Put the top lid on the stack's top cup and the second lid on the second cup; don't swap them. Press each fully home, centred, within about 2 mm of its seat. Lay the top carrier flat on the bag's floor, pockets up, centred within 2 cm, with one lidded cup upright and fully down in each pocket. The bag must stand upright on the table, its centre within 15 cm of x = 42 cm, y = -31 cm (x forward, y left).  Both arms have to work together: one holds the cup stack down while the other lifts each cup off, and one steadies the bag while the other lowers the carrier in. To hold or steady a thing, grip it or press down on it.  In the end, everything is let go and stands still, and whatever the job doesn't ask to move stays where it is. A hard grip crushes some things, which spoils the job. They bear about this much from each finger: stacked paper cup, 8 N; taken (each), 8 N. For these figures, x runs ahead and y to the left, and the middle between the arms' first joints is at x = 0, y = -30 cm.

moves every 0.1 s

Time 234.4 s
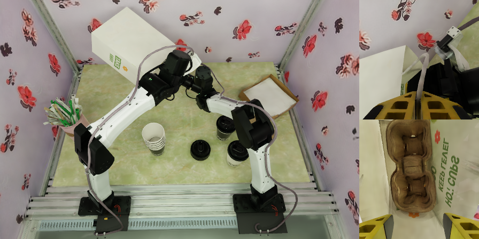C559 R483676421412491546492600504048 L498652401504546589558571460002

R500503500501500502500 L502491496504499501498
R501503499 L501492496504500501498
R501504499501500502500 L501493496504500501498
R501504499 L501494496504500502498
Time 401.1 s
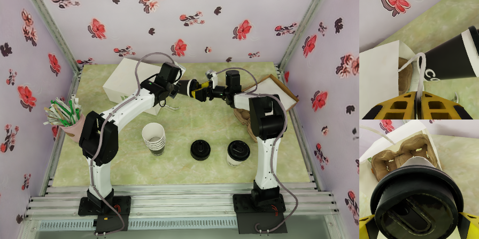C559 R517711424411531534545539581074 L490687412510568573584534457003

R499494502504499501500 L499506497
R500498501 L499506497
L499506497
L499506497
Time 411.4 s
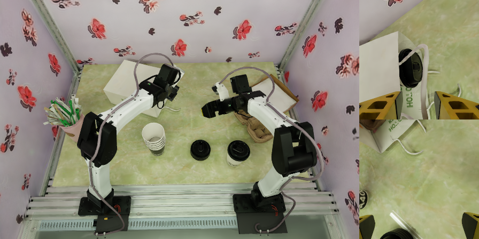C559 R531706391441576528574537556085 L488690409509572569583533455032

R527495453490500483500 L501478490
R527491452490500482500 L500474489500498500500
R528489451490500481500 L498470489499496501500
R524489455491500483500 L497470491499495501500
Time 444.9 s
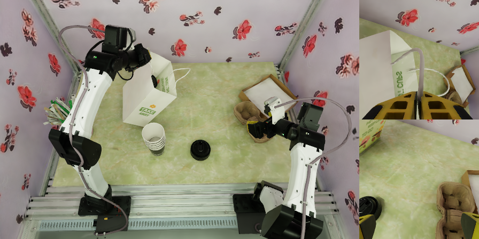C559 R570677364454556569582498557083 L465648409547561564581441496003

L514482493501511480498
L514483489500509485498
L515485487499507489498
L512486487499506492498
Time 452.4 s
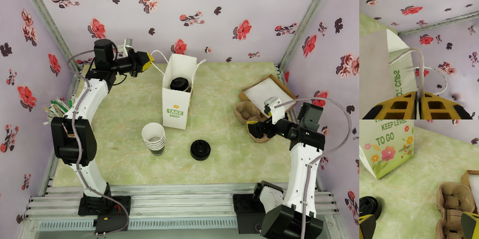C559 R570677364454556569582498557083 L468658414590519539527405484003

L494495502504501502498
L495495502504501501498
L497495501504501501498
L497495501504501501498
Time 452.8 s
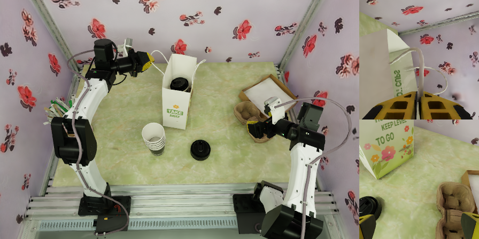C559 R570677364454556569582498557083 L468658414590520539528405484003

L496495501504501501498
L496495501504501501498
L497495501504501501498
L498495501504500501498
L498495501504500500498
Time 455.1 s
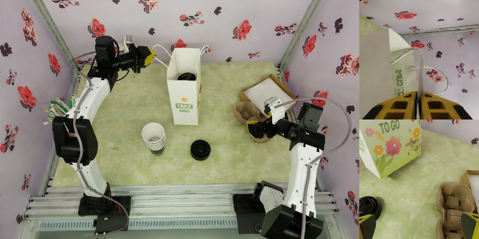C559 R570677364454556569582498557083 L471654416589513543516401496003

L508423473521501486498
L504420474523501489498
L502425474522501492498
L502432475521501493498
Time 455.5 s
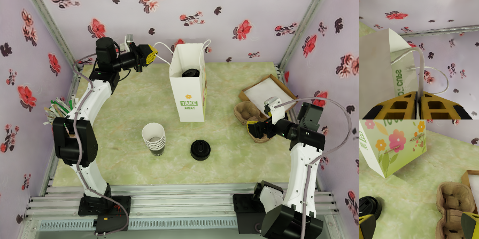C559 R570677364454556569582498557083 L472650415590506544510401493003

L506436473518500489498
L508441472516499484498
L511450474513498481498
L509458481510496479498
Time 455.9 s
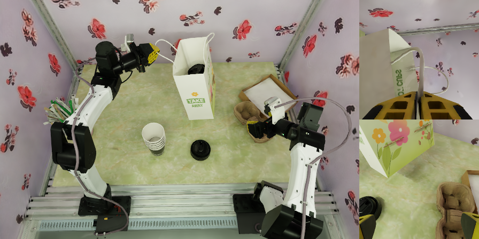C559 R570677364454556569582498557083 L475645410589495545500400491003

L506460485509494478498
L503457487510491478498
L501452487512490478498
L498449488514487479498
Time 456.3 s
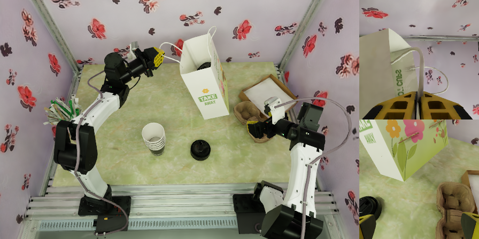C559 R570677364454556569582498557083 L479648410584486552486401496003

L495449489514485479498
L493450489514483481498
L491451489515481482498
L489450488516480483498
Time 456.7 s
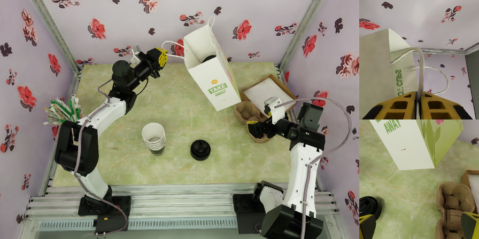C559 R570677364454556569582498557083 L482648410574478564476403493003

L487449487516479483498
L486448486517479484498
L485447484517479484498
L484446483518479484498
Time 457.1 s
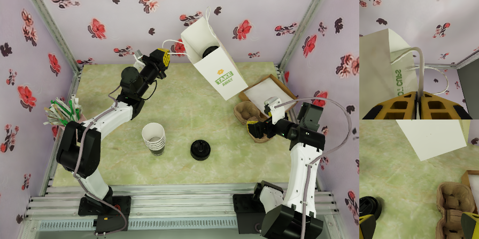C559 R570677364454556569582498557083 L483648409560472575471405488003

L483446482519478485498
L482445481520478484498
L482447481519479484498
L484450482519480483498
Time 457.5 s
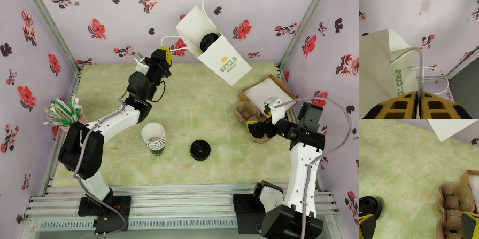C559 R570677364454556569582498557083 L484644407545464582468408478003

L486454483518481482498
L491456486518482482498
L495458488518484481498
L501453489519486481498
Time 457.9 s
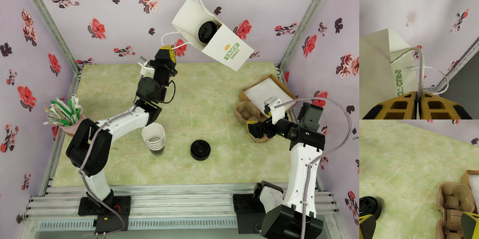C559 R570677364454556569582498557083 L487641406526455585464413465003

L505449487520488480498
L512444486521491478498
L517444484521493478498
L519447484520497477498
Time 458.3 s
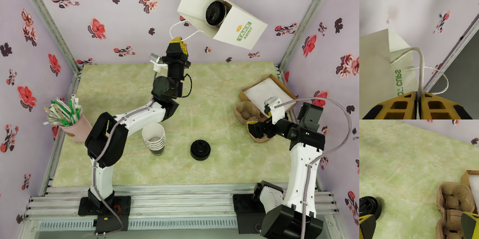C559 R570677364454556569582498557083 L497633406513443581455424453003

L518452484519500477498
L514458485518504478498
L511463486517507479498
L507468487516509480498
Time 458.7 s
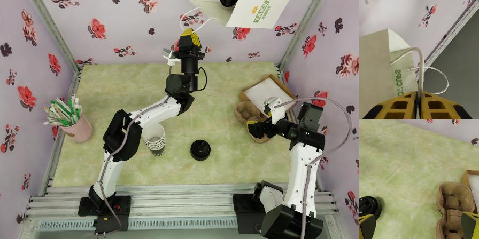C559 R570677364454556569582498557083 L506625407504433574443437446003

L505471487515511480498
L503475487514510483498
L501478487513509485498
L499482487511507489498
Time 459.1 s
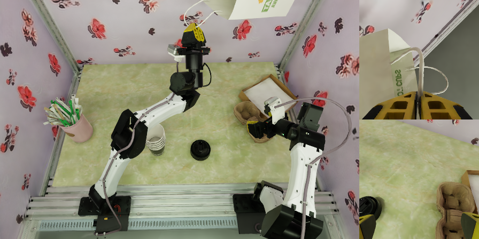C559 R570677364454556569582498557083 L508621407500428569433448447003

L498485487509506491498
L498487487508505493498
L498487487508504494498
L498487487508503494498
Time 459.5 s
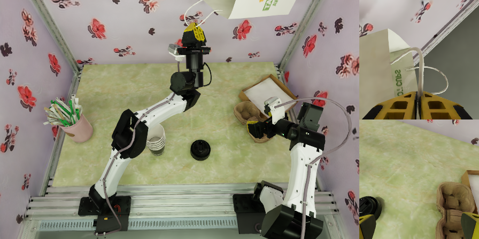C559 R570677364454556569582498557083 L509621407500428569432449447003

L498487487508503494498
L498488488508503495498
L498492491506503496498
L499495495504502499498
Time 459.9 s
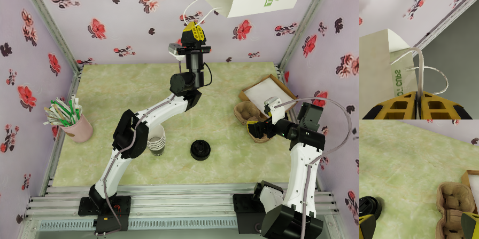C559 R570677364454556569582498557083 L508619405497424565428456446003

L501498498
L503500500
L503501501
L502501502
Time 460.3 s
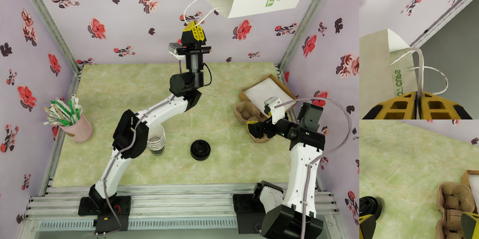C559 R570677364454556569582498557083 L508618404498423563427458446003

L501502502
L501502502
L501502502
L500502503
L501502502
L501502502
L499504502498496504498
L496507503496492507498
L493511503494489511498
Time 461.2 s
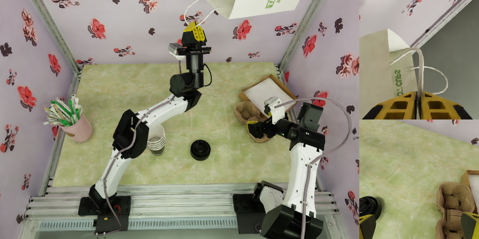C559 R570677364454556569582498557083 L508618404499423564428456445003

L491513501492488514498
L483508498493490514498
L472494492494491512498
L461485487497495511498
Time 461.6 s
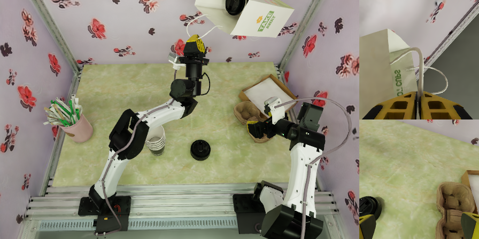C559 R570677364454556569582498557083 L509633407509434575445434449003

L456482485498498511498
L456490486497502512498
L459499489496504513498
L466504491495508514498
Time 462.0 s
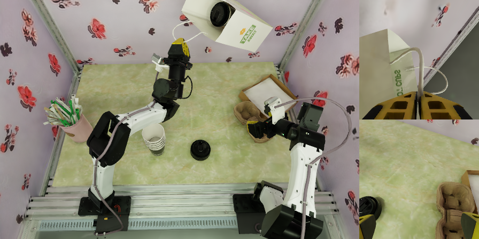C559 R570677364454556569582498557083 L496636406520442579456423454003

L472505492494510513498
L480499489496513511498
L485493486497515509498
L489488484499517508498
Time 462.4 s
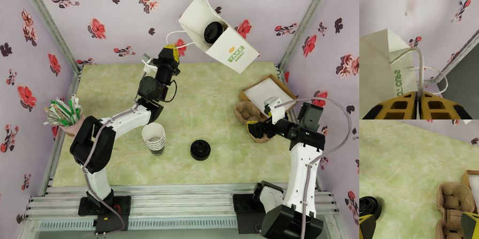C559 R570677364454556569582498557083 L490641407537454581464413467003

L490486483500518507498
L490485483501519506498
L491485483501519505498
L492484483502519505498
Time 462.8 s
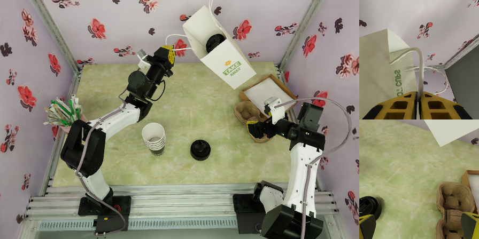C559 R570677364454556569582498557083 L487642407555462574467408477003

L493484482502519505498
L493484481503519505498
L492481481504518505498
L491479481505517506498
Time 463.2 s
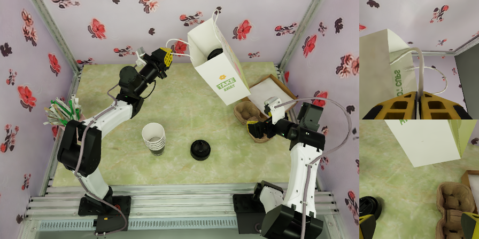C559 R570677364454556569582498557083 L486646408571470563471405488003

L491476482506516506498
L490475484508514508498
L489475486509512510498
L487481489509508513498
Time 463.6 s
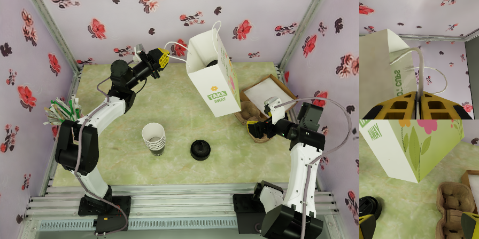C559 R570677364454556569582498557083 L483646407583478551478403493003

L485489492509504516498
L484494492510501517498
L483495491511499518498
L481493489512498519498
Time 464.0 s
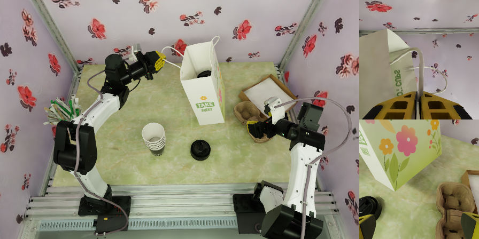C559 R570677364454556569582498557083 L480652408588492546494400494003

L479490487513498520498
L477488487514498520498
L479488487514498519498
L483489489513498515498
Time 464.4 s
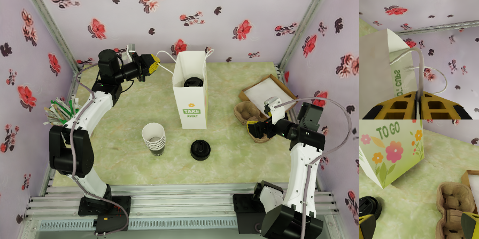C559 R570677364454556569582498557083 L474654407589506545512401490003

L485489490512498513498
L486487490511498512498
L486483491512498511498
L486479491513498510498
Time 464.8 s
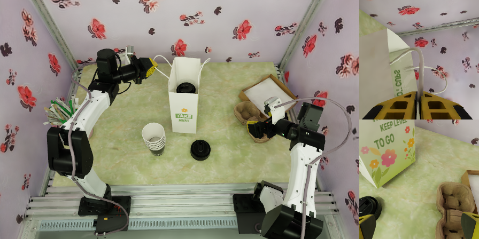C559 R570677364454556569582498557083 L471658406588515545521403490003

L489476491513499507498
L488474491513499507498
L487473492513498506498
L488471492513498506498
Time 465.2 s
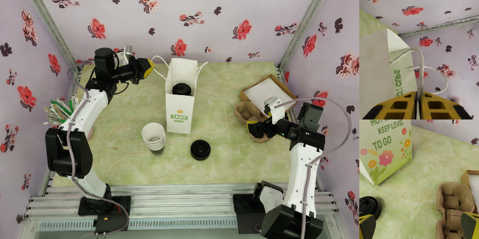C559 R570677364454556569582498557083 L469658406587519545527405487003

L490472492512498504498
L493472492511498503498
L494472493511498502498
L494472493511498502498
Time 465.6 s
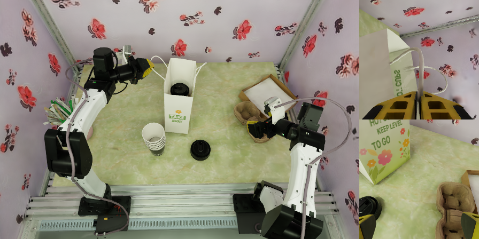C559 R570677364454556569582498557083 L468658406587520545529405486003

L494472493511498502498
L495474494510498502498
L496481498507498501498
L497493501503498501498
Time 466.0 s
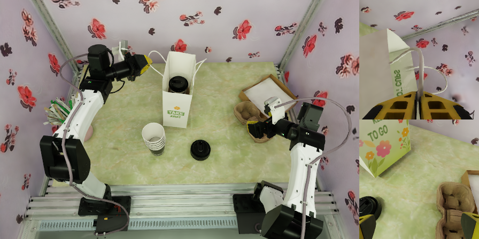C559 R570677364454556569582498557083 L467649403587516547530407477003

L498504504
L498507505
L499507504
L499507504
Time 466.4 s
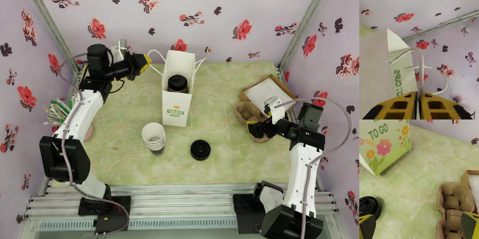C559 R570677364454556569582498557083 L467649403586516548531408476003

L500506503
L500506502
L500506502
L501505502
L501505502
L501505502
L501508502
L501511502498500499498
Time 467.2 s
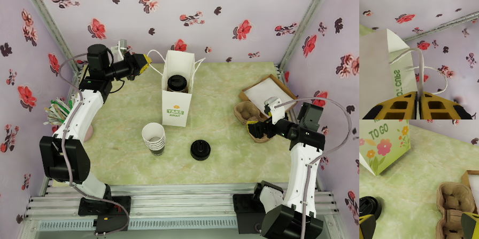C559 R570677364454556569582498557083 L467650403586517549531408477003

L500516502497500499498
L501520502497500499498
L501520502497500498498
L501516502
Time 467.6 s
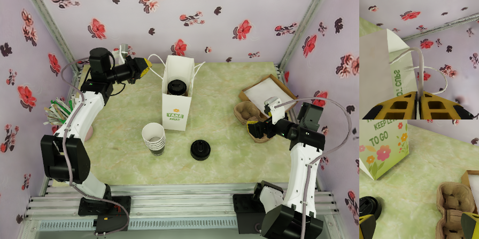C559 R570677364454556569582498557083 L467654403586519548531407481003

L501511503
L501508503
L501508503501501498498
L500507502
